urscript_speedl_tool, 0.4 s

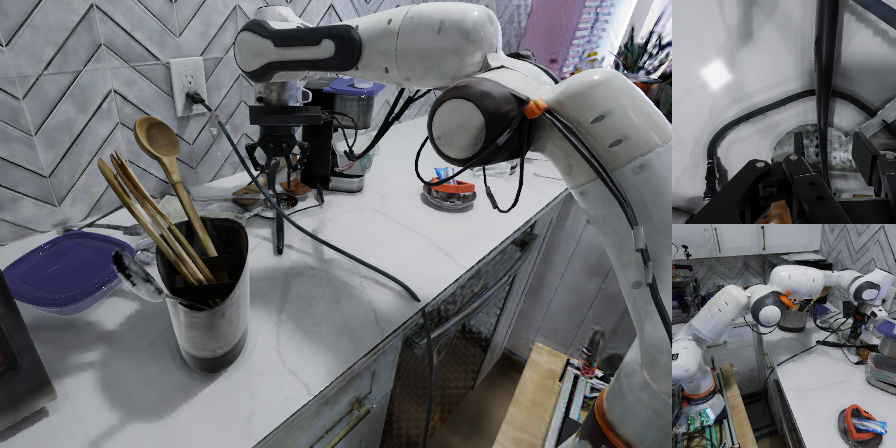R -101 412 823, 4 99 -16, -98 1 -19, 40. Camera 483, 3 53 85, 100 -6 0

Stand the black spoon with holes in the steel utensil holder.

speedl(in_tool([-0.004, 0.000, 0.016, -0.01, 0.00, 0.00]), a=5)
rq_move(141)
